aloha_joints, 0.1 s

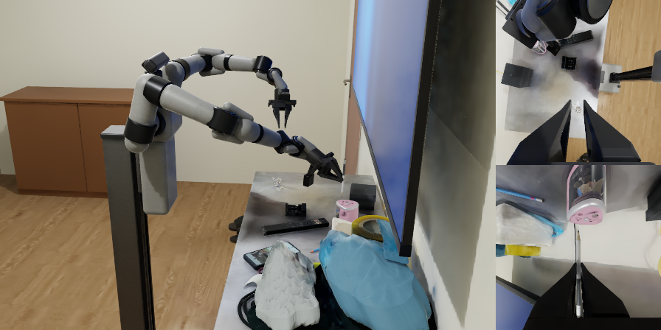R joints -73 11 -85 -73 -69 18 -73, 626 -47 170, 75 -43 -50, 49 87 -1, 6. L joints -71 74 -50 -119 33 37 -71, 418 164 293, 4 -44 -90, -99 -10 1, 19. Camera 467 -1758 836, -9 94 -34, 100 9 0
[-1.236, 1.295, -0.874, -2.071, 0.579, 0.648, -1.247, 0.21, -1.280, 0.186, -1.486, -1.273, -1.204, 0.311, -1.277, 0.07]

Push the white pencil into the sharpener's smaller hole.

[-1.236, 1.295, -0.874, -2.071, 0.579, 0.648, -1.247, 0.21, -1.256, 0.176, -1.470, -1.256, -1.228, 0.313, -1.281, 0.00]
